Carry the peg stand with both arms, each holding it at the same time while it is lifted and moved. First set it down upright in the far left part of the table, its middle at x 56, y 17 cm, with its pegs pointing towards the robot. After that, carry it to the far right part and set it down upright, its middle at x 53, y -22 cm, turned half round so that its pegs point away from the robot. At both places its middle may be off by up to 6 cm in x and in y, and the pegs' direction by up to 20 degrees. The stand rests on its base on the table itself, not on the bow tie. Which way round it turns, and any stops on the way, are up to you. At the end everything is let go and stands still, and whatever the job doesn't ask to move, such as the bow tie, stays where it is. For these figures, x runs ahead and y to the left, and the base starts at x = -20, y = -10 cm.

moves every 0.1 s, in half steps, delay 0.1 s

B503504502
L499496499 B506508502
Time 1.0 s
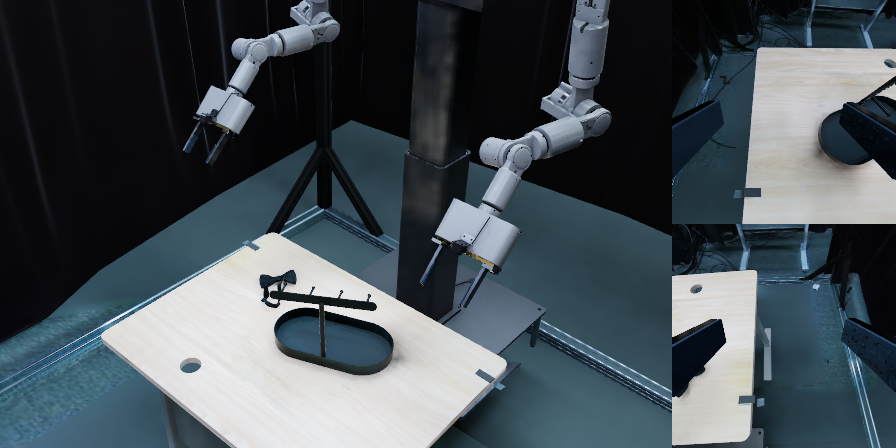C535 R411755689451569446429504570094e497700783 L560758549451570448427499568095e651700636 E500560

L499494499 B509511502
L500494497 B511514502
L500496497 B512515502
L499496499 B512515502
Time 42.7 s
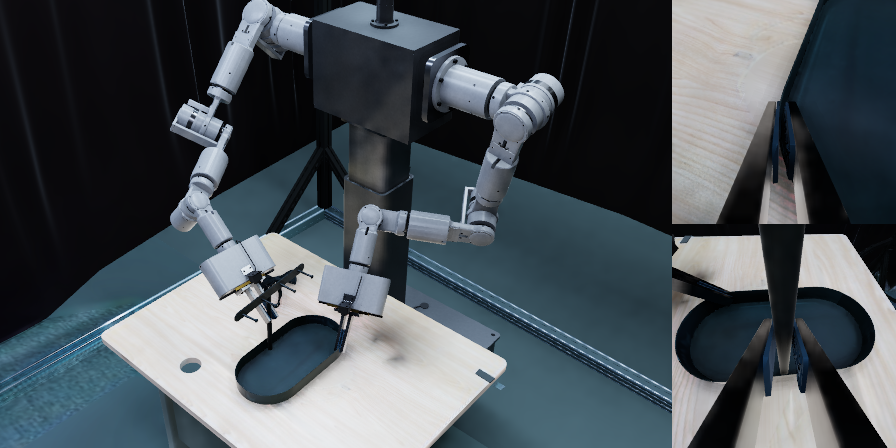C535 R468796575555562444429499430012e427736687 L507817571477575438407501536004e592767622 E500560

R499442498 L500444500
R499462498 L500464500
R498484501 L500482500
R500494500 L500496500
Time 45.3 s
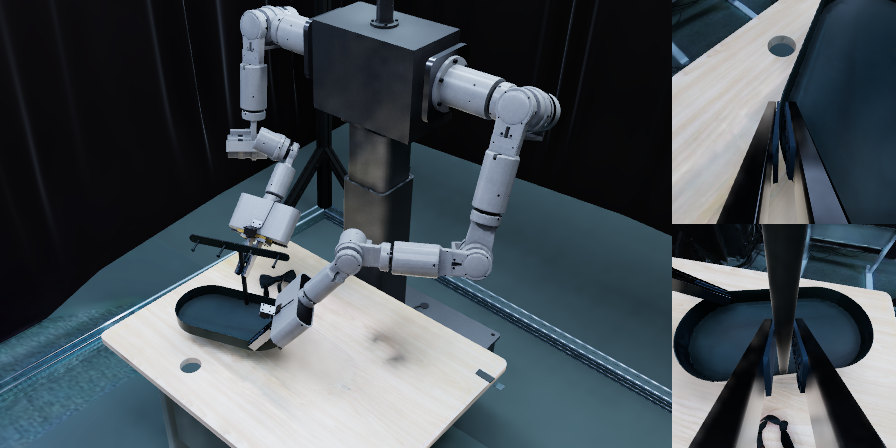C535 R448787602464563431411500546011e456762717 L457807564434575502503500600004e579749565 E500560

R482514513500536503490 L426508509501534502498e400442513
R487528509501524502490e513492478 L445528514503524500498
R490540504501514502490e490496485 L460536509501514502498
R493546501501506502490 L475540508501506502498
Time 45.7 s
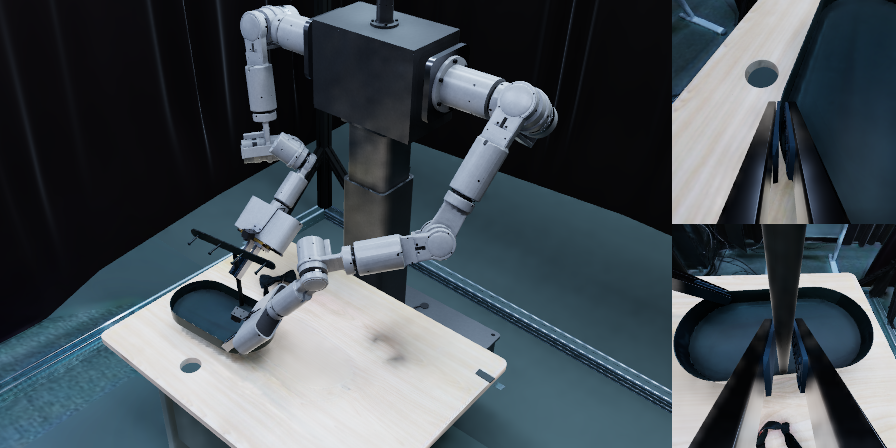C535 R443791605446563444428500569011e467760713 L441812566437574521532501595003e557735565 E500560

R500544500 L493544504
R500532500 L496530501
R499518499 L496518501
R500510497e483500493 L497510500
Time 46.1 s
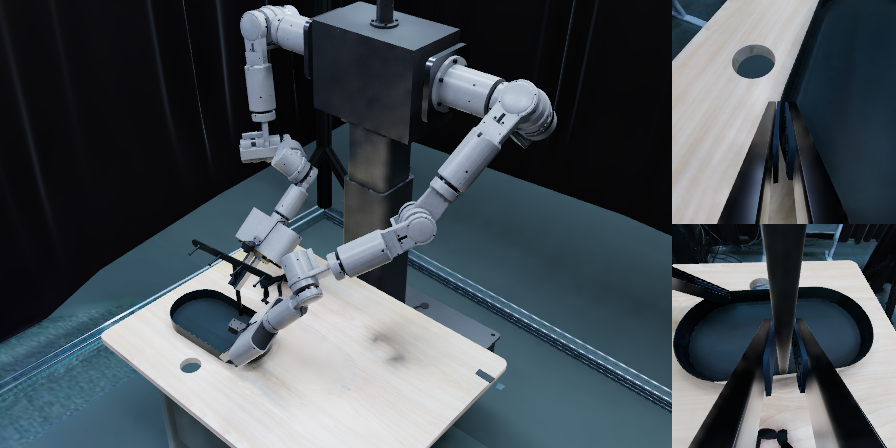C535 R442799606445563445429499570011e466760714 L440819567437574522534501594003e548730571 E500560

R501506499e479498492 L496502501
hold
hold
hold
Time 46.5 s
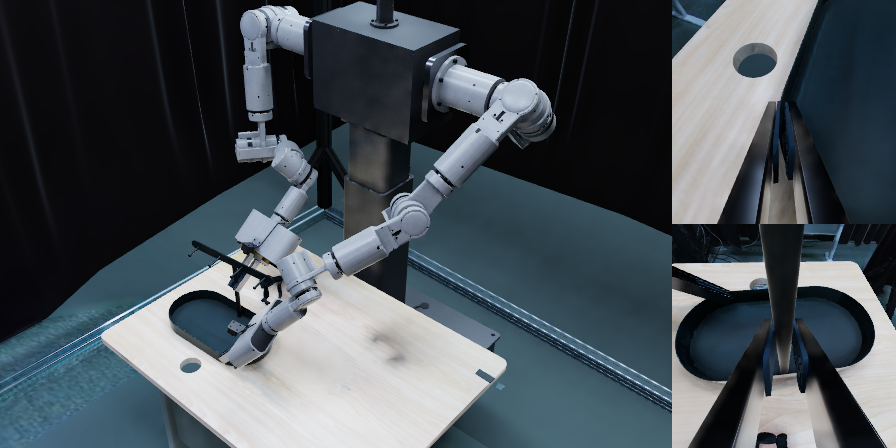C535 R442799605445562445428498570012e463760713 L439820566437574522534501594003e545726572 E500560

hold
hold
hold
hold
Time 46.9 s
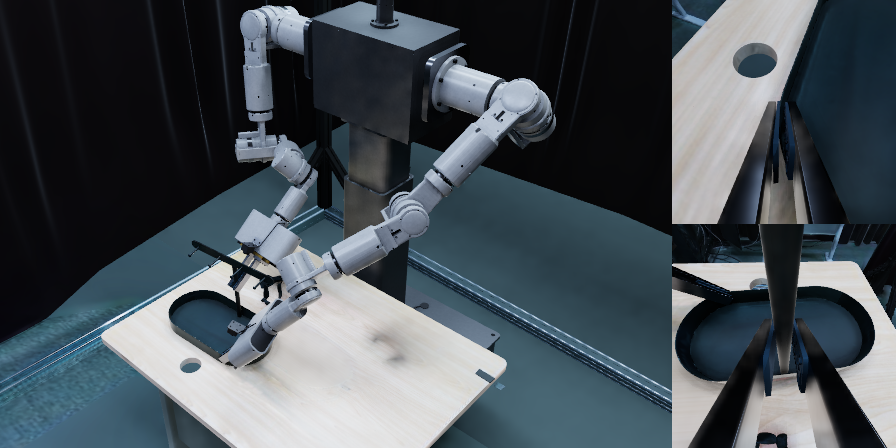C535 R442799605445562444428498570012e463760713 L439820566437574522534501594003e544726572 E500560

R500500500500502500533 L500500500500500500534
R500500500500502500534 L500500500500500500534
R500500500503498503525 L500500500500500500525
R500500500501498501512 L500500500500500500512
hold
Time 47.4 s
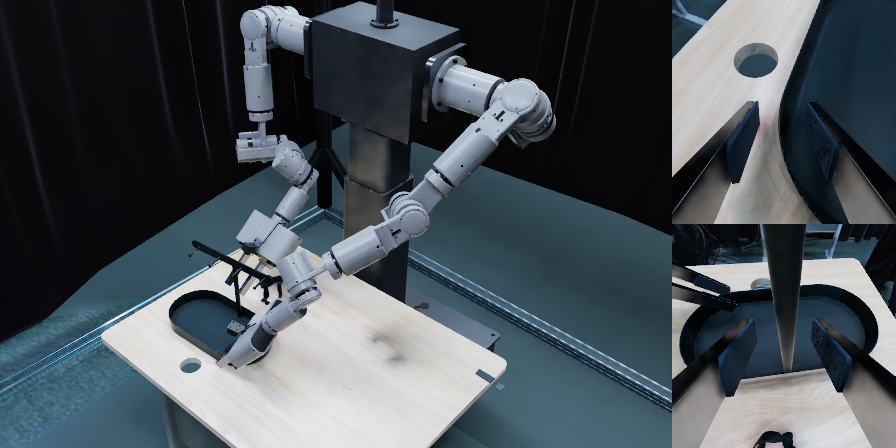C535 R442800605445562444430501571044e463760712 L439820566437574522533500594036e544726572 E500560

hold
hold
R503498503500500500512 L504494499
R505494506500500500512 L507486496
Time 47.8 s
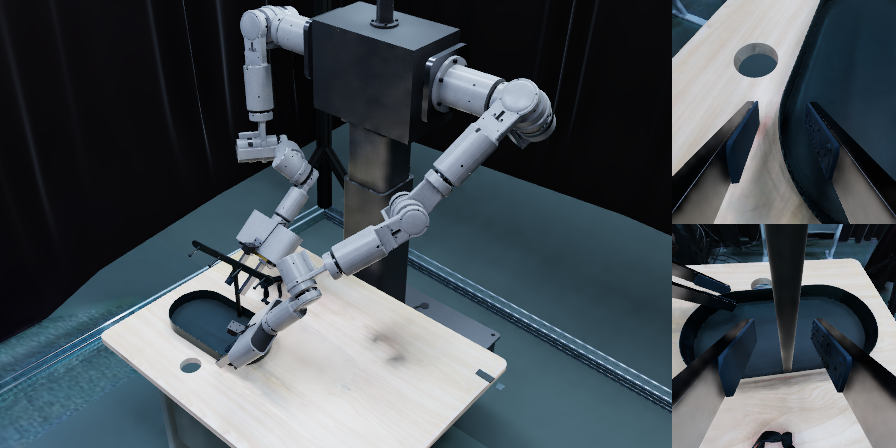C535 R442799605445562444429500571044e463760712 L439820566437574522533500594036e544726572 E500560

R511488512500500500505 L522476494
R516482518 L525458492
R523482523500492500500e482506516 L538448488497502500520
R526484523500486500500e469510522 L545440482499500499520
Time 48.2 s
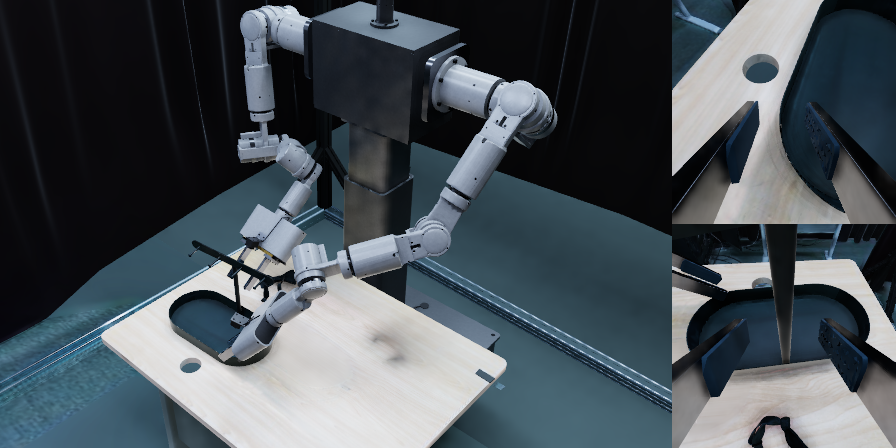C535 R446796608446562444428501570056e464761715 L442812565436574522532500595041e557734564 E500560

R521490524501482501500 L548438482499502499511
R523492523500480500500 L547438480
R515496516500484500500 L535456485e538512485
R509500510500490500500 L522474491e521514500
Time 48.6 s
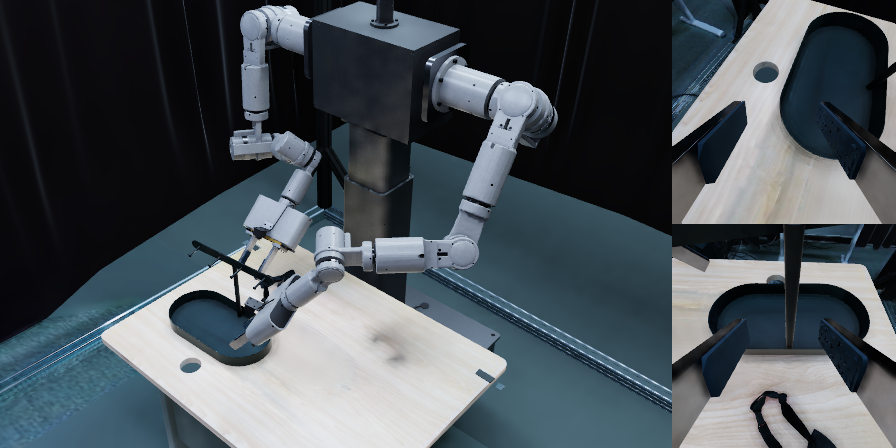C535 R450794612453562437420500560056e458762720 L451798562437574522533500594056e569735556 E500560

R504500504 L510490499
Re485498495
Re486498493
hold
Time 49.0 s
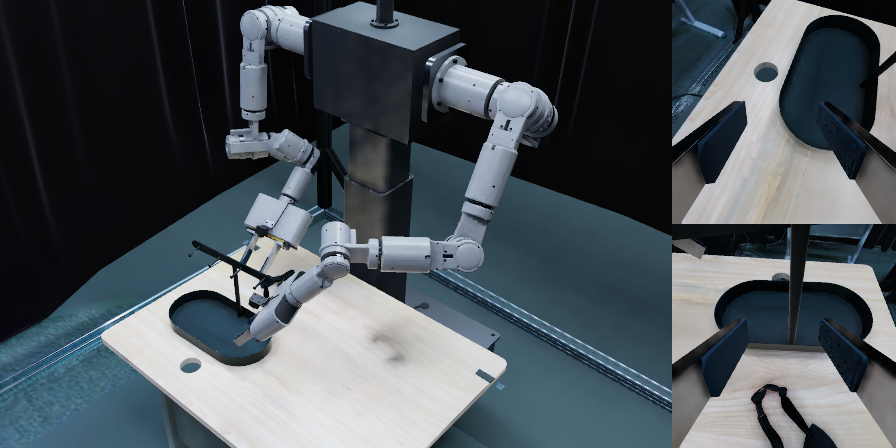C535 R452793613455562436418500557056e455763721 L453796562437574522534501594056e571737556 E500560

hold
hold
hold
hold
